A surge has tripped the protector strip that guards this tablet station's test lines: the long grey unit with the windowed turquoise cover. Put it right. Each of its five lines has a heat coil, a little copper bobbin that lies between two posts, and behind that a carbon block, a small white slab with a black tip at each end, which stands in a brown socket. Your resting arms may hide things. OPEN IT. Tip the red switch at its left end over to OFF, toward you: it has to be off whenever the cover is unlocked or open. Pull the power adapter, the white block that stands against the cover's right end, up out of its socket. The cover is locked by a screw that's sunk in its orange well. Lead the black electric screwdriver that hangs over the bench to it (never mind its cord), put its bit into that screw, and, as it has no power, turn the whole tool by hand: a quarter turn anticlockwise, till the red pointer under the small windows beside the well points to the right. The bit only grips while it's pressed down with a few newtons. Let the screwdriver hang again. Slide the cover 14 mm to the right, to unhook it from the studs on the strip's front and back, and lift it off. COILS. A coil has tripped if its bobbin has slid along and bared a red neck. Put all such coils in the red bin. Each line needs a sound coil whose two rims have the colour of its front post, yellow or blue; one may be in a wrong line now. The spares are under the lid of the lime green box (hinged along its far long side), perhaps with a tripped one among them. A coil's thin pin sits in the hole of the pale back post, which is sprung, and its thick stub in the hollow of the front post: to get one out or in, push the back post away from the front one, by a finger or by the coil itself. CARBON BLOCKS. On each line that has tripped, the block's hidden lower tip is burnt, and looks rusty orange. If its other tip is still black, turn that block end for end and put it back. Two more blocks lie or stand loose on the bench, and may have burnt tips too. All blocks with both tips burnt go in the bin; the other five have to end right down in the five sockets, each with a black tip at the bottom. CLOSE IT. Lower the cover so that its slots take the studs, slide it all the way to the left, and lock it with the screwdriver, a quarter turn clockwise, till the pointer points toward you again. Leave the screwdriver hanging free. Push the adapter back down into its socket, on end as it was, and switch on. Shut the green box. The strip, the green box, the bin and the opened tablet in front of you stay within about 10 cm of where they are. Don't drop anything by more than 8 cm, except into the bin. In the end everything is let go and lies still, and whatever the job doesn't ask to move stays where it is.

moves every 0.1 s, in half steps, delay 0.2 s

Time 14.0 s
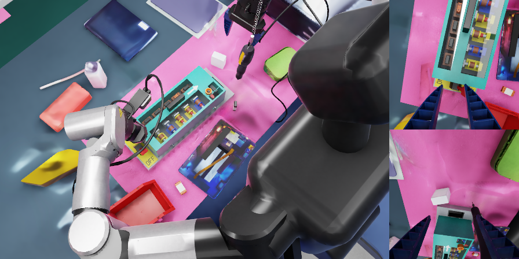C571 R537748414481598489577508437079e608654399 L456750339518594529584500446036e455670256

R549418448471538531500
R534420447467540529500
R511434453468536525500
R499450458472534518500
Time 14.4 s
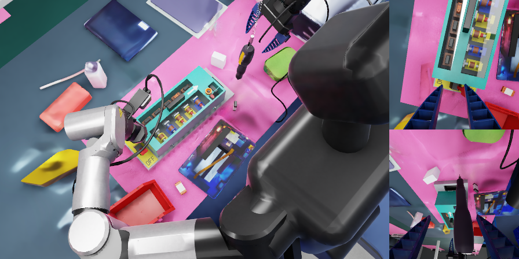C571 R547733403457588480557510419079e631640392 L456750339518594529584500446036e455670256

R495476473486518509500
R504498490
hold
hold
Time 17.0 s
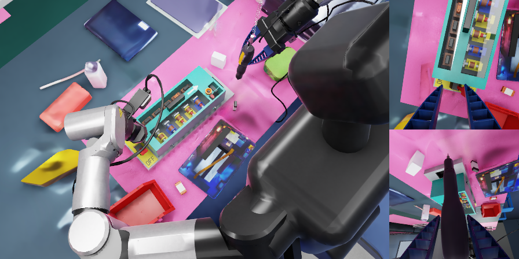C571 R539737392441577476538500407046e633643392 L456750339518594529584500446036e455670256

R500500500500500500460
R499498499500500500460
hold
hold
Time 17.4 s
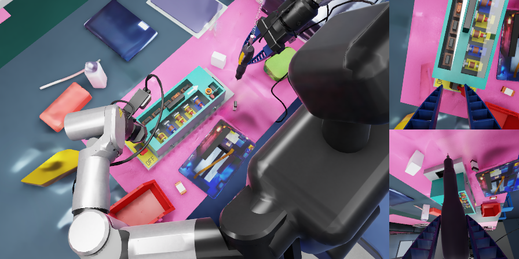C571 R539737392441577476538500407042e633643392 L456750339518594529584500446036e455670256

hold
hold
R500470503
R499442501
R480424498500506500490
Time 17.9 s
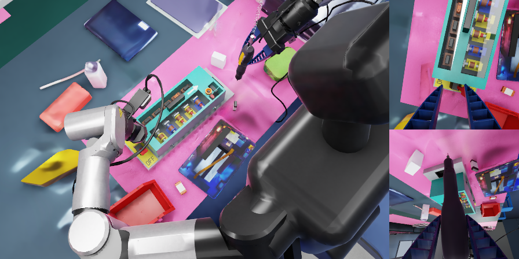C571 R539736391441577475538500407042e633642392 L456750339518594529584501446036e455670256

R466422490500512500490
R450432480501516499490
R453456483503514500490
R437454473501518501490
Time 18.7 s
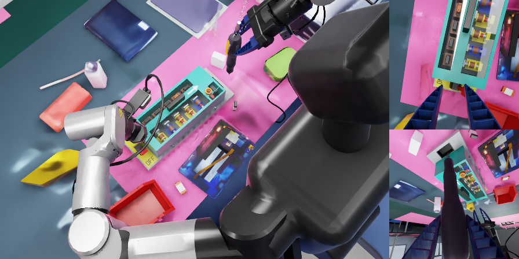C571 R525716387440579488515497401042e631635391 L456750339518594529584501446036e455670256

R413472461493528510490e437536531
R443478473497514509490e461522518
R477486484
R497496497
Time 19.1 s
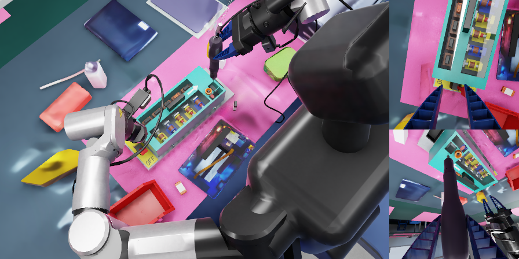C571 R513713383438578497496493400042e623639396 L456750339518594529584501446036e455670256

R497498497
R497498497
R499498499
R499498499
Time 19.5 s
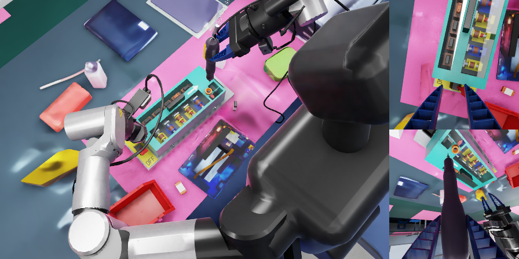C571 R510711381436577497496493400042e620640397 L456750339518594529584501446036e455670256

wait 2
R497500492500506500490
R498502484500512500490
R498504476499512499490
R499506477499512499490
R499508477500510500490
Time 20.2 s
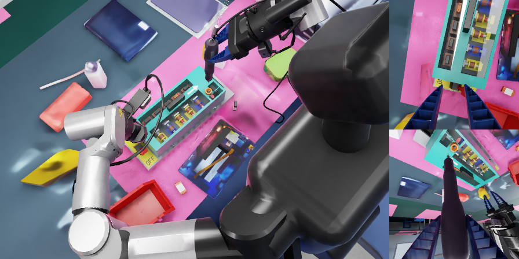C571 R510711379436577501490493401042e619641398 L456750339518594529584501446036e455670256

R501510479500510500490
R502516483499508499490
R501520490e494542503
R503522497e501546501
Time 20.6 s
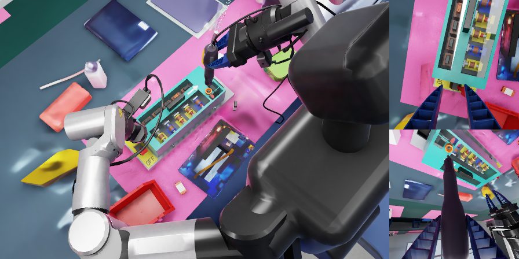C571 R509712376436577506482493402042e616645399 L456750339518594529584501446036e455670256

R503524497
R503524500
R503524500
R503526500e504540496
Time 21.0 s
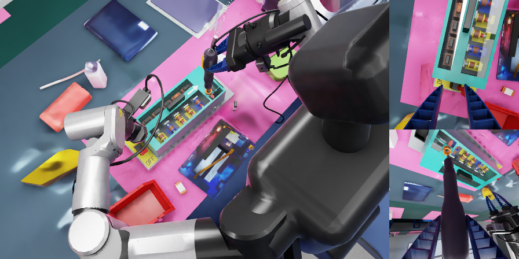C571 R509715375436577506482493402042e615651399 L456750339518594529584501446036e455670256

R503526500e505548494
R504520498
R503514500
R503512500
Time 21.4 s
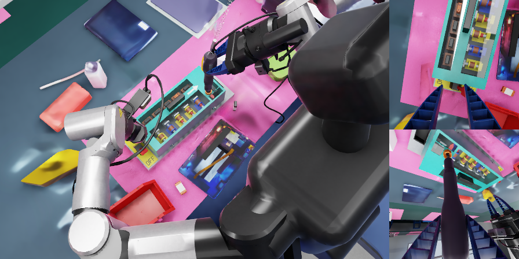C571 R509719375436577507482493402042e616658398 L456750339518594529584501446036e455670256

R503512500e504532493
R503514497e505538491
R501512499
R503508500
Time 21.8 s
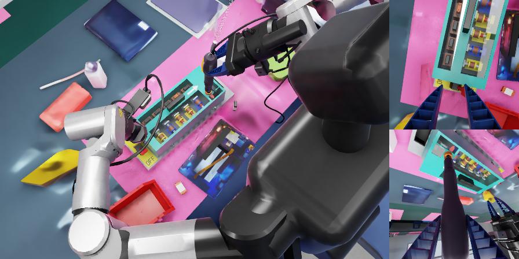C571 R509721375436577507482493402042e616661398 L456750339518594529584501446036e455670256

R501504499
R501504499
R501504499
R501504499
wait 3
R501504499
R501504499
hold
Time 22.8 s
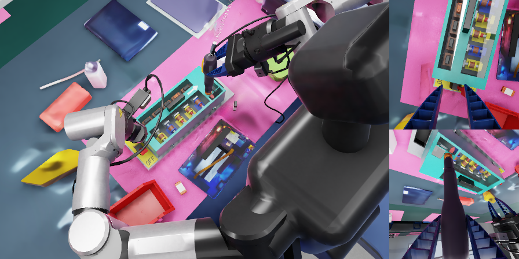C571 R509722375436577507481493402042e617664397 L456750339518594529584501446036e455670256

hold
R501508499
R501510499
R503510497500484497490
R506510497500468497490
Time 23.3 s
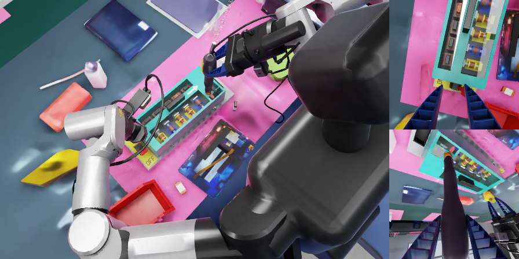C571 R509722375436576507482493402042e617664397 L456750339518594529584501446036e455670256

R508508500497464497490
R509510503497464497490
R509510503498466496490
R509510503498466496490
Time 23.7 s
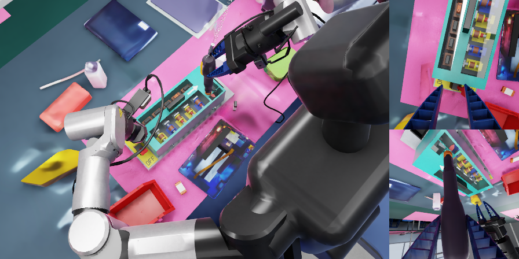C571 R508722374435576494503494400042e619658397 L456750339518594529584501446036e455670256

R509510503498466496490
R507512504498466496490
R509512503500464494490
R507512504500464494490
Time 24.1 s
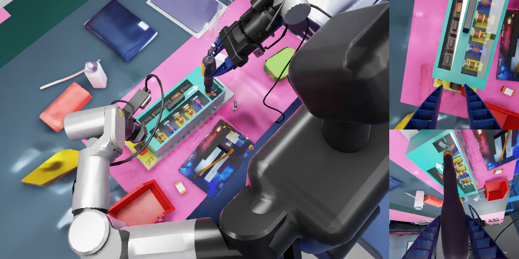C571 R509722373440576474533494406042e618655398 L456750339518594529584501446036e455670256

R509510503501462496490
R510510504500462497490
R509508505500464497490
R506508505501464496490
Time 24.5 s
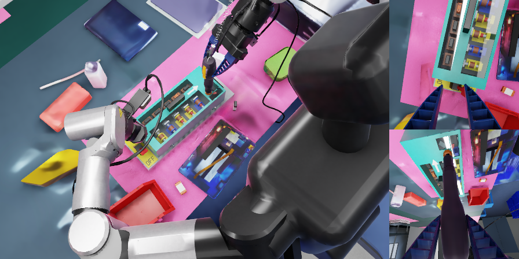C571 R509722372450576458559494419042e611659399 L456750339518594529584501446036e455670256

R507508504501462496490
R506508505501462496490
R506508505501462496490
R506508505501462496490
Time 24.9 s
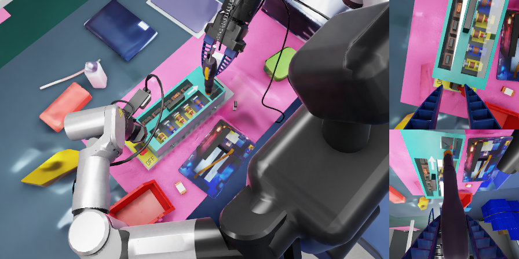C571 R510722372464576446579494439042e600663399 L456750339518594529584501446036e455670256

R506508505501464499490
R504508504501464499490
R504508504503462497490
R503508506503462497490
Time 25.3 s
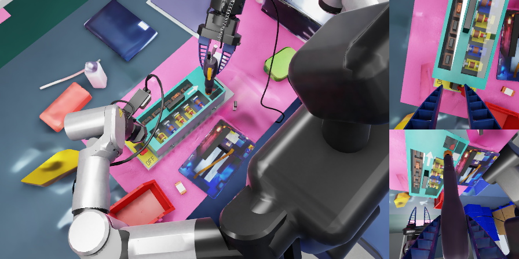C571 R511722372481576438593494464042e586665398 L456750339518594529584501446036e455670256

R503508506503462497490
R503506506503464497490
R500506506503480497490e447480477
R499506504503496497490e480484492
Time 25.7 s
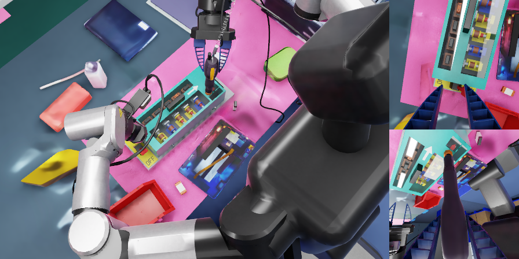C571 R512722372499576435600495492042e571663393 L456750339518594529584501446036e455670256

R503508508
R503506508
R500500500500500500490
hold
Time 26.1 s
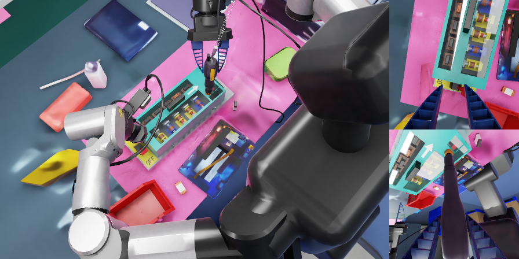C571 R511722371503576435600494498041e565661391 L456750339518594529584501446036e455670256

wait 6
R501500501
R501498501
R500496500
R500494500
R500490500
R499488501e500480503
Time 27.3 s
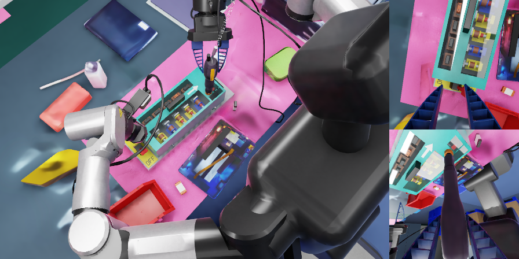C571 R511722371503576435600494498041e565661391 L456749339518594529584501446036e455670256

R499482501e500474506
R500478503
R499468501
R499458499
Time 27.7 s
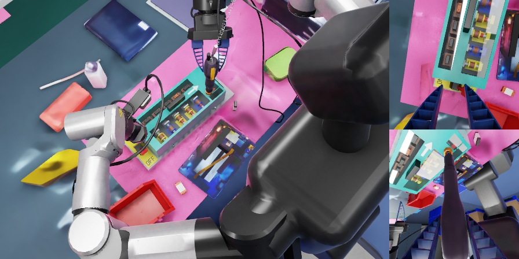C571 R511721371504576435600493498041e566659391 L456749339518594529584501446036e455670256

R506452505504508498490
R514450511508516497490
R530470523514530497490e590450539
R539488529518540495490e611450536
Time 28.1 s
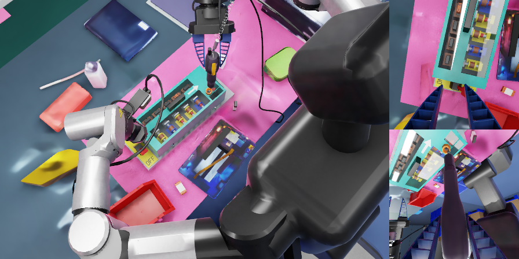C571 R512714372502578437599492493041e571654394 L456749339518594529584501446036e455670256

R553510534518546492490
R549516527513546498490
R552528527509546503490
R549536527507548504490
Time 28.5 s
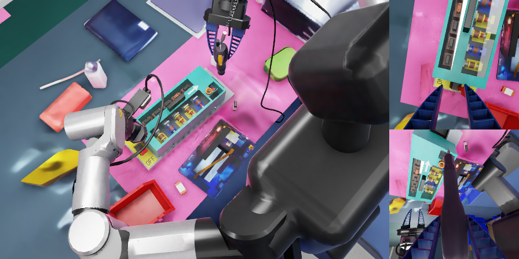C571 R519713378486585448592492463041e591646400 L456749339518594529584501446036e455670256

R550542525503548506490
R550544523500548508490
R552548524496548510490
R553550523493548510490
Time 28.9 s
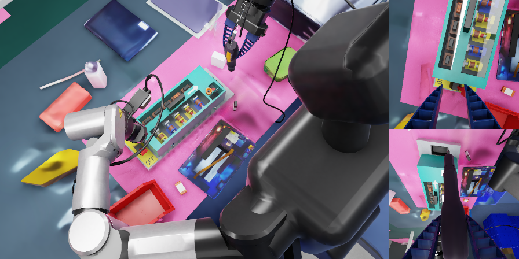C571 R526719384468586459577498436041e612643400 L456749339518594529584501446036e455670256

R552550524492548512490
R553548523490546513490
R540552513493528507490
R526558505494512500490
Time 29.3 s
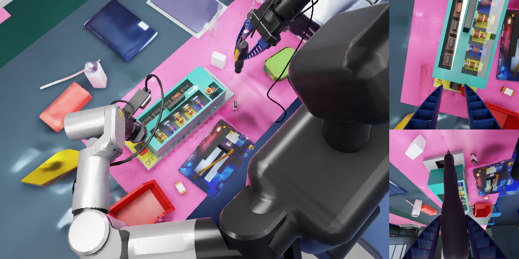C571 R535729391445579473546502411041e629639393 L456749339518594529584501446036e455670256

R506534497
R501512499
hold
hold
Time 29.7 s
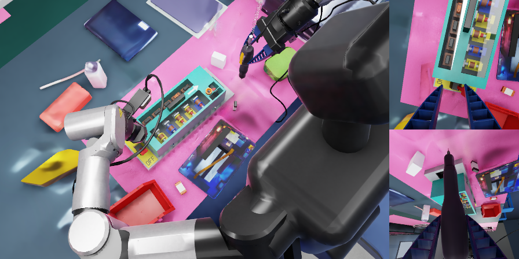C571 R539737392441577476538500407041e632641392 L456749339518594529584501446036e455670256

hold
hold
R499498499501500501539 L519502518500504500500
R499498499501500501539 L539504537499510501500
R511482503500500500533 L562506556499518501500
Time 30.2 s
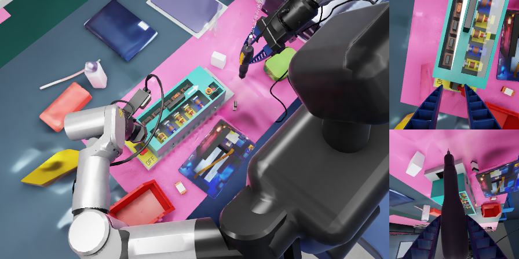C571 R539737392441577476538500407044e632641392 L457750340518594529584501446036e455670258

R521466509500500500513 L574508567500522500500
R527452515 L580510573500524500500
R529448513 L578510571500522500500
R529450513 L564508560500518500500
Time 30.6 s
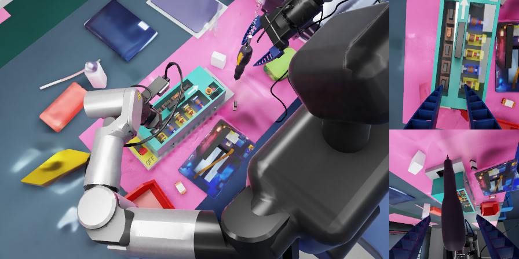C571 R541734393441577476538500407079e634639391 L468751350521594527578501437036e457673267

R527454512 L551506548500516500500
R514474508 L525504523499508501500
R503490503 L509502505
R499498499 L497502497
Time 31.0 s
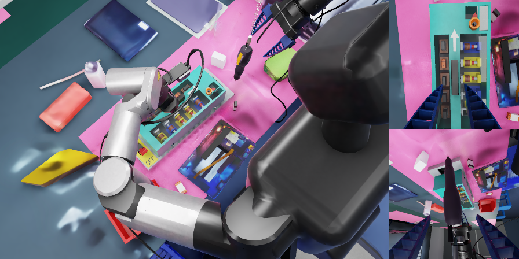C571 R547724395441577476537500407079e638631386 L482752363525594524568501426036e463675282

hold
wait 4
L503516503
L507528504
L510530504
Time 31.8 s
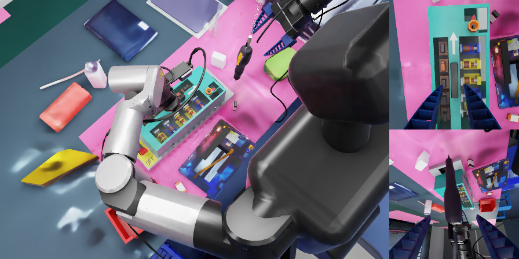C571 R547723395441577476538500407079e638630386 L482753363524594523568501426036e464676283

L509522503
L506518503
L506518503
L506516503
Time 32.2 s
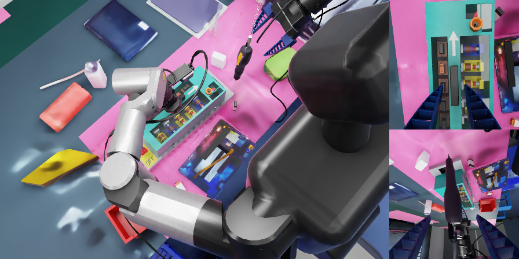C571 R547723395441577476538501407079e638630386 L483757364524594523568501426036e465677284

L506514503
L506514503
L506514503
L506512503
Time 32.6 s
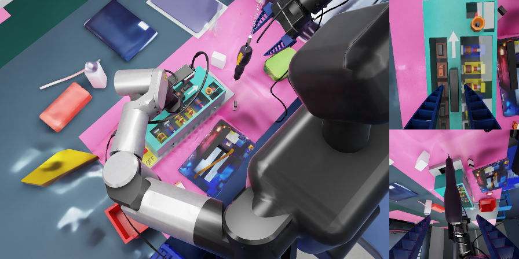C571 R547723395441577476538501407079e638630386 L484760365524594523568501426036e466679285

L503506500501500499465
L503504500501500499465
L501502499501500499478
L503500500500502500488
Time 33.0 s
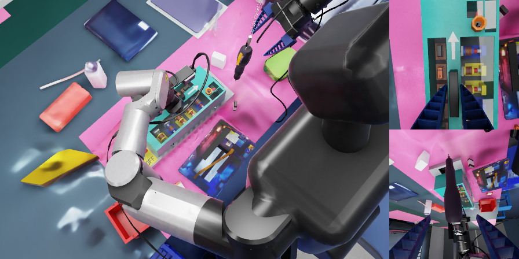C571 R547723395441577476538501407079e638630386 L484762365524594524568501426018e467680286

L503500500500500500487
L501500501500500500487
hold
hold
hold
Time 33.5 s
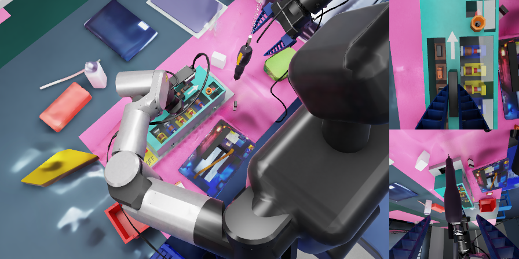C571 R547723395441577476538501407079e638630386 L485762365524594524567501426014e467680286

hold
L501498501
L503496503
L507496507
L509496508
L509496508
L507496510
L507496510
L507496510
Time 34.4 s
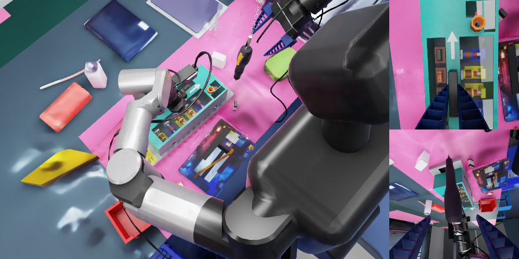C571 R547723395441577476538501407079e638630386 L486762367524594523567501426014e468680287

L503498506
L503498503
L503496503
L502496504
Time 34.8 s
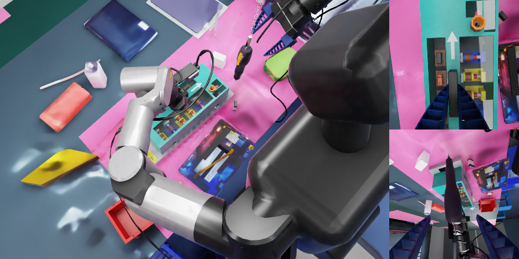C571 R547723395441577476538501407079e638630386 L487762367524594523567501426014e468680288

L502498504
L503498503
L503498503
L501498501
L500496500
L499492499
L499486499
L499482499
L500480500
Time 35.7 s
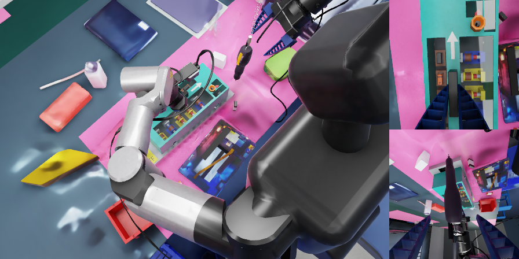C571 R547723395441577476538501407079e638630386 L487761367524594523567501426014e468680288

L499478499
L497486500
L497494500
L496500499
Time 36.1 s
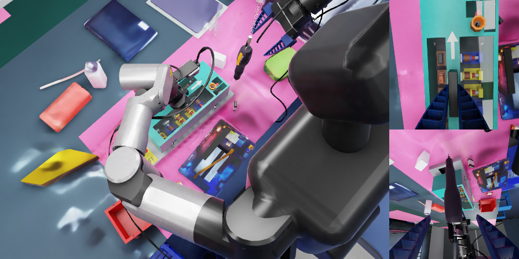C571 R547723395441577476538501407079e638630386 L487757368524594524567501426014e467678287

hold
L496500499
L496500499
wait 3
R525518499507494493460 L499474499
R551534499512488484460 L499448499
R572550497515484478460 L499426501
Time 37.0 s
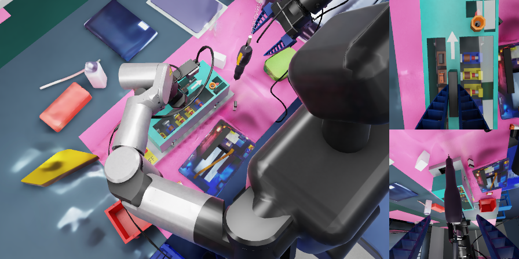C571 R547723395441577476538501407079e638630386 L487757368524594524567501426014e467678287

R583558493516480477460 L499422501
R590562492516480477466 L469444465500484500490
R590562492518480475483 L440466430497470500490
R589562493518478475500 L418490400494462500490
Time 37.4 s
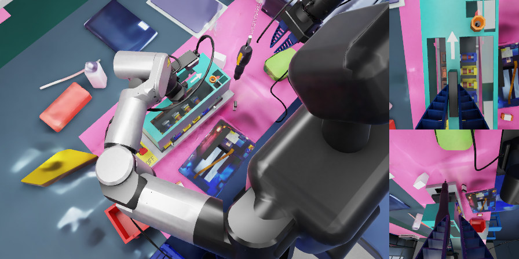C571 R562733395456588481552507415008e639629385 L486743366524594524569501428014e463671284

R587560492515478476500 L419496396496460499490e461470386
R590558495515476476500 L416500393496458499490e471466385
R589558496516474477500 L416502393496458499490
R590558497518472475500 L419502393497458497490
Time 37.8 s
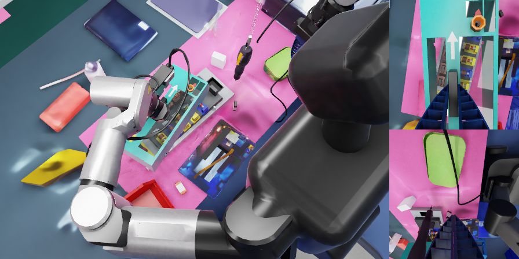C571 R581746396475596489567508427000e640629384 L470739348517595527586499449014e455666265

R590556497518472475500 L418500395499458499490
R591554500518468475500 L416502393499458499490
R591552503521464475500 L416502393497458497490
R584546508523462475500 L416506393497458497490
